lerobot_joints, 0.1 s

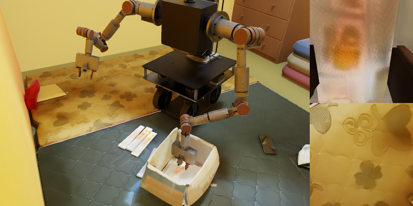R joints -78 52 103 -120 40 116 -19, 460 -451 359, 29 -1 -96, 61 -77 20, 72. L joints -100 -72 137 -76 -21 70 -55, 407 349 31, 0 1 -100, 6 -100 -1, 43. Camera 1320 938 1210, -62 -55 -56, -66 75 0
{"right_j1.pos": -78.3, "right_j2.pos": 52.3, "right_j3.pos": 102.7, "right_j4.pos": -119.9, "right_j5.pos": 40.1, "right_j6.pos": 115.7, "right_j7.pos": -19.3, "right_grip.pos": 100, "left_j1.pos": -99.8, "left_j2.pos": -72.3, "left_j3.pos": 137.2, "left_j4.pos": -76.2, "left_j5.pos": -21.4, "left_j6.pos": 70.1, "left_j7.pos": -55.4, "left_grip.pos": 60}

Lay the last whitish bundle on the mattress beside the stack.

{"right_j1.pos": -78.3, "right_j2.pos": 52.3, "right_j3.pos": 102.7, "right_j4.pos": -119.9, "right_j5.pos": 40.1, "right_j6.pos": 115.7, "right_j7.pos": -19.3, "right_grip.pos": 99, "left_j1.pos": -99.8, "left_j2.pos": -71.2, "left_j3.pos": 137.0, "left_j4.pos": -79.8, "left_j5.pos": -21.8, "left_j6.pos": 72.7, "left_j7.pos": -56.2, "left_grip.pos": 52}
